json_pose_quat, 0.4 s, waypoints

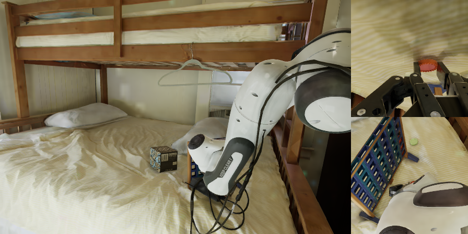R 581 -122 126, -6 -62 -78, 100 -3 -6, 29. Camera 193 593 609, 70 -68 -20, -69 -72 4
{"arm": {"position": [0.581, -0.122, 0.126], "rotation": [0.210, 0.669, 0.665, -0.257], "gripper": 0.029}}

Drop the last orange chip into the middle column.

{"arm": {"position": [0.586, -0.104, 0.194], "rotation": [0.239, 0.809, 0.524, -0.113], "gripper": 0.000}}
